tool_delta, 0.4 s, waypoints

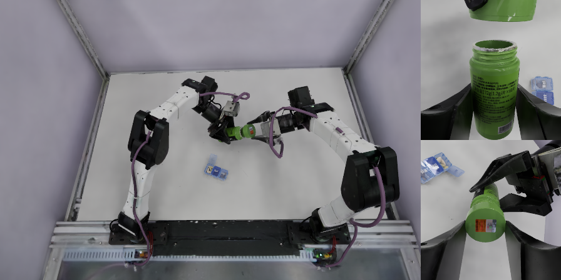R 107 777 476, -93 38 -3, -27 -60 75, 48. L 40 846 498, 78 49 -40, -36 -17 -92, 49. Camera 955, -4 87 49, 100 4 0

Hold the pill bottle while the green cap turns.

R500500500500500500456 L510506505497506500455
